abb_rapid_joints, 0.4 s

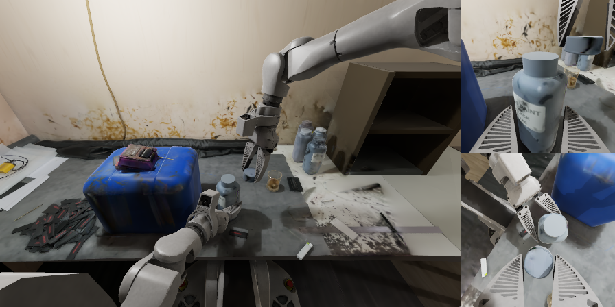R joints 32 -22 -132 -78 48 -4 66, 269 -47 209, -12 19 -98, 85 52 0, 61. L joints 113 3 16 -131 8 36 -8, 254 37 88, 85 -33 -41, -36 -93 0, 96. Base. Camera -235 24 615, 84 0 -54, 0 -100 0
T_ROB_R: MoveAbsJ [31.9,-21.6,-131.8,-78.2,48.1,-3.6,66.2], vmax, fine, tool0;
T_ROB_R: g_MoveTo 61.2;
T_ROB_L: MoveAbsJ [113.1,3.4,15.6,-130.6,7.8,35.7,-7.9], vmax, fine, tool0;
T_ROB_L: g_MoveTo 95.7;
Set_base [0.0,0.0,0.0];

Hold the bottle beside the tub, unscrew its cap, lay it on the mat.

T_ROB_R: MoveAbsJ [23.6,-23.0,-135.2,-76.2,43.5,0.5,58.7], vmax, fine, tool0;
T_ROB_R: g_MoveTo 51.2;
T_ROB_L: MoveAbsJ [113.6,3.5,15.5,-131.2,7.8,35.4,-7.8], vmax, fine, tool0;
T_ROB_L: g_MoveTo 120.0;
